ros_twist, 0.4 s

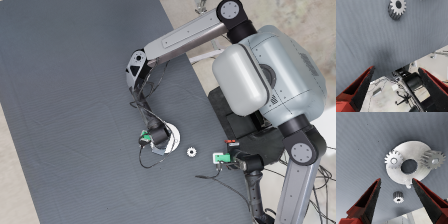R 377 5 71, -3 2 -100, -69 -72 0, 62. L 146 148 75, 7 -35 -93, -34 -89 31, 90. Camera 449 189 1406, -11 -22 -97, -91 42 1

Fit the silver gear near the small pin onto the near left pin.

right_twist: {linear: {x: -0.040, y: 0.030, z: 0.002}, angular: {x: 0.05, y: 0.04, z: -0.02}}
right_gripper: {position: 0.062}
left_twist: {linear: {x: 0.000, y: 0.000, z: 0.000}, angular: {x: 0.00, y: 0.00, z: 0.00}}
left_gripper: {position: 0.090}
